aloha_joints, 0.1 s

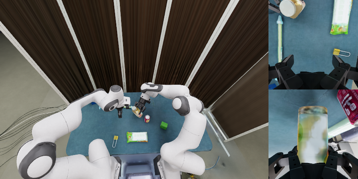R joints -25 43 41 -106 15 104 16, 444 -5 112, -66 48 -58, -69 -68 22, 50. L joints 110 44 -130 -150 36 113 -2, 364 145 267, 1 -1 -100, -100 -3 -1, 85. Camera -87 46 1128, 63 -2 -77, -3 -100 0
[1.918, 0.776, -2.269, -2.611, 0.626, 1.981, -0.034, 1.00, -0.429, 0.754, 0.716, -1.856, 0.255, 1.816, 0.276, 0.59]

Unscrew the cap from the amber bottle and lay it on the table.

[1.826, 0.671, -2.237, -2.554, 0.575, 2.030, -0.053, 1.00, -0.436, 0.802, 0.736, -1.823, 0.260, 1.755, 0.206, 0.12]
